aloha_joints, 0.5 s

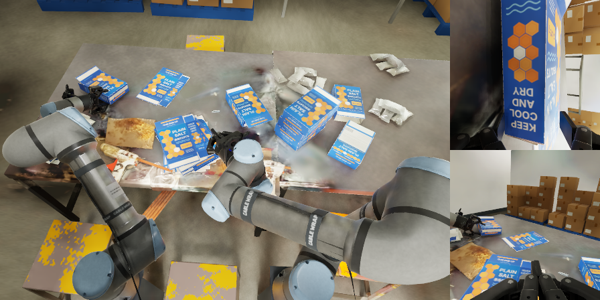R joints -31 -84 -123 -167 -63 182, 482 -3 265, 84 50 -22, 53 -85 8, 0. L joints -50 -149 -76 -9 36 -42, 847 569 48, 79 -39 -47, 42 -22 88, 70. Camera -113 -49 1037, 56 0 -83, 3 -100 2
[-0.865, -2.599, -1.328, -0.157, 0.624, -0.728, 0.80, -0.545, -1.457, -2.155, -2.921, -1.099, 3.171, 0.01]

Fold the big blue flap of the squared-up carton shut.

[-0.805, -2.433, -1.446, -0.272, 0.591, -0.644, 1.00, -0.545, -1.457, -2.155, -2.921, -1.099, 3.171, 0.00]
